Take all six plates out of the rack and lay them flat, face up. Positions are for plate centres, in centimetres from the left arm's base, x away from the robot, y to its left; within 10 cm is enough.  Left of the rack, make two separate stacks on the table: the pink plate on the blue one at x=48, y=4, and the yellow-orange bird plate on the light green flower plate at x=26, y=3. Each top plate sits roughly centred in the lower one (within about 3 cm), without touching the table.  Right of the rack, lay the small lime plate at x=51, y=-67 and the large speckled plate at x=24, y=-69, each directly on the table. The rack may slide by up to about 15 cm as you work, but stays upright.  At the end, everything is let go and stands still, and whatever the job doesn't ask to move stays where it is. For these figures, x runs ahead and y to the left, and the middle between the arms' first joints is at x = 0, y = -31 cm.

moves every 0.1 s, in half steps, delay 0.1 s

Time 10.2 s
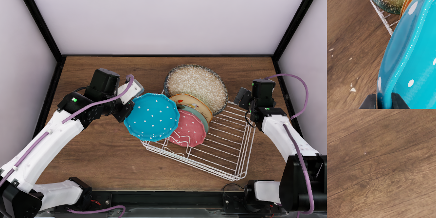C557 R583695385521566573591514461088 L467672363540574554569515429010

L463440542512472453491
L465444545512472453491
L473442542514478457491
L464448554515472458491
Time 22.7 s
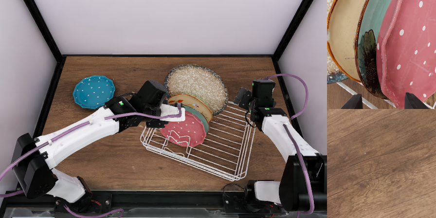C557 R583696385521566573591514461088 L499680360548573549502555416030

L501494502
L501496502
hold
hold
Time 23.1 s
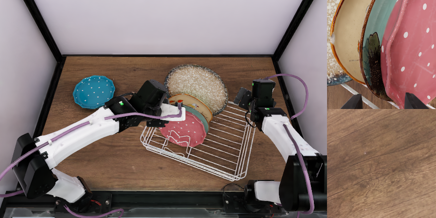C557 R583696385521566573591514461088 L500680360549572550502556417030

hold
L503508498501500497500
L508518497503498498500
L514532500
L516550499502498499500
L512558504
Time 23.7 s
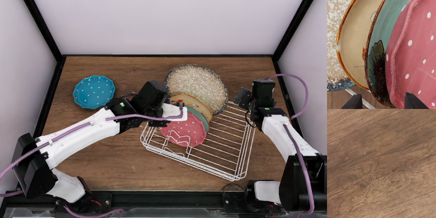C557 R583696385521566573591514461088 L502679361551569552503559419030

L511558509
L511554512
L510548510
L503542505
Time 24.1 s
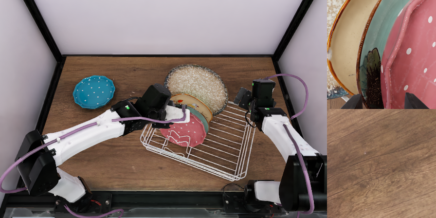C557 R583696385521566573591514461088 L504683362552568552503560420030

L501542504494496502500
L499544506494496502500
L499546506495496503500
L499548506493496505500
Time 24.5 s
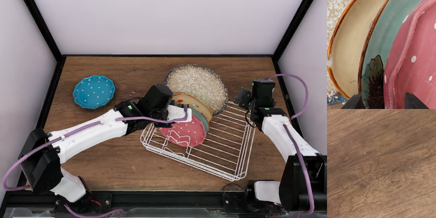C557 R583696385521566573591514461088 L506684364552567553504561420030

L501548504493498505500
L499544506493496505500
L497540502493498505500
L494536499493498505500
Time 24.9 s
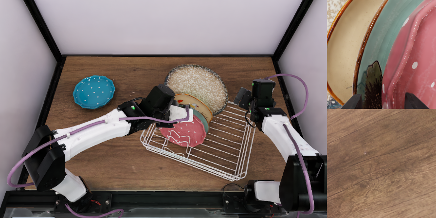C557 R583696385521566573591514461088 L508686365552567553504560420030

L492532498493498505500
L492530496493498505500
L491532497493498505500
L491532497493498505500
L491530497493498505500
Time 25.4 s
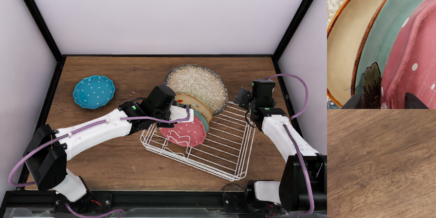C557 R583696385521566573591514461088 L508687365552567553503560420030

L492526498495496503500
L494514499
L496504501
hold
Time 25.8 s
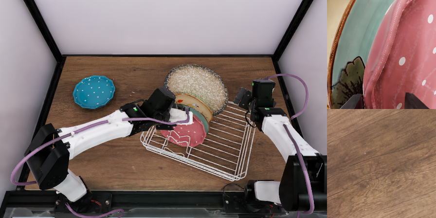C557 R583696385521566573591514461088 L507691365550569552503558419030

L501496502
L501496502
hold
hold
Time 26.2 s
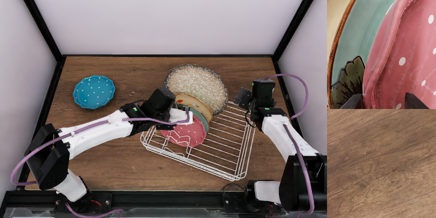C557 R583696385521566573591514461088 L507691365550569552504558419030

hold
L500498500500500500470
L500498500500500500470
L499502496497502502483
L499506488495504503491
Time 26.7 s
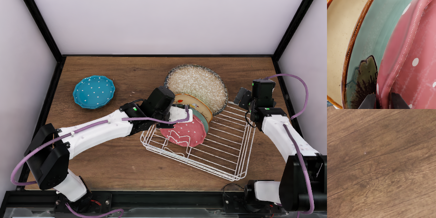C557 R583696385521566573591514461088 L507690366550567554506560420010

L499508488495504503491
L499506488495504503491
L498490489506504498491
L496474491517504493491
L497442499519502492491
L500412507520502491491
L504388517517500493491
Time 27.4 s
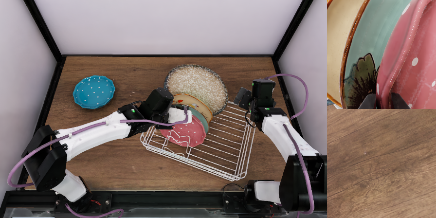C557 R583696385521566573591514461088 L506689365551566555506561421010

L507364524519500492491
L513326530518500488491
L517346525516502484492
L517332525515500483492
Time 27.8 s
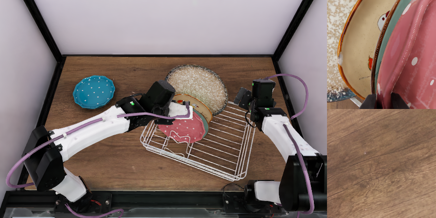C557 R583696385521566573591514461088 L506680366548568555502562421009

L505344521508492476492
L496342522500484471492
L472360516493474461492
L455382512487468456492
